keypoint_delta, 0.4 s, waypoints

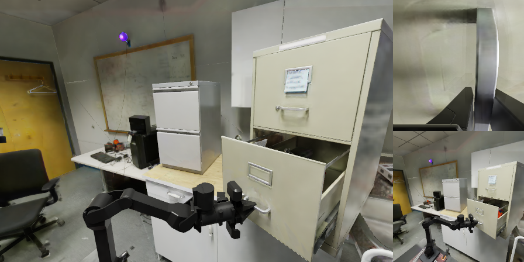R 178 395 483, 97 3 24, 3 -100 1, 7. Camera 614, -1 24 97, 100 5 0

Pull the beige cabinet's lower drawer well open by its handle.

R479500485500496501500510501
